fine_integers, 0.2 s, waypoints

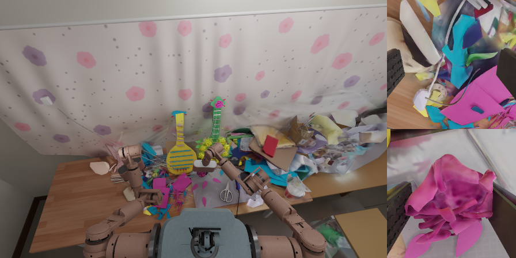R 513 -19 49, 13 8 -99, 1 -100 -8, 58. L 434 411 133, 4 -2 -100, 68 -74 4, 82. Camera -90 38 1279, 64 1 -77, 2 -100 0
51309,-1892,4932,-30565,-110,-2063,5826,43351,41055,13260,28997,11294,486,8200

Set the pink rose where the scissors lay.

51330,-1910,4942,-30569,-114,-2071,5298,43253,40886,13161,29000,11285,464,8200
